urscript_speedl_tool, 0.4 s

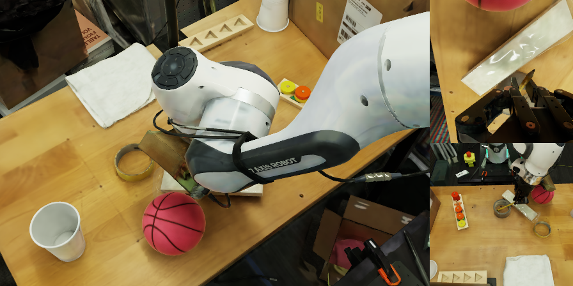R 7 797 503, 18 97 19, -71 0 70, 16. Camera 876, 0 83 56, 100 0 0

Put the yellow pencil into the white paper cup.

speedl(in_tool([-0.001, 0.000, 0.001, 0.00, 0.01, 0.00]), a=5)
rq_move(254)
